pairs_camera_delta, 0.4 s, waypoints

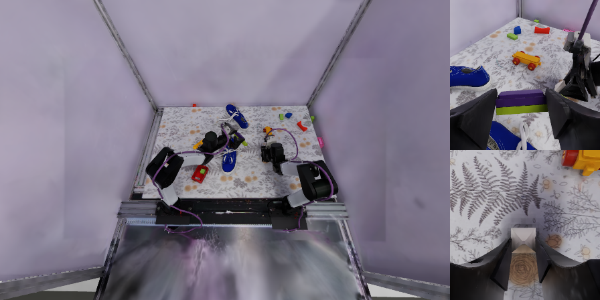R 249 23 1056, -19 -39 90, 97 -22 11, 31. L 78 -83 934, 83 -49 27, 55 70 -44, 63. Camera 953, -2 -50 -87

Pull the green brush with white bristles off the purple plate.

R: position x=+0 y=-1 z=-5 rotation rx=-0.3 ry=+0.1 rz=+0.6 grip=+21 | L: position x=+0 y=+0 z=+0 rotation rx=+0.1 ry=-0.1 rz=+0.1 grip=-41
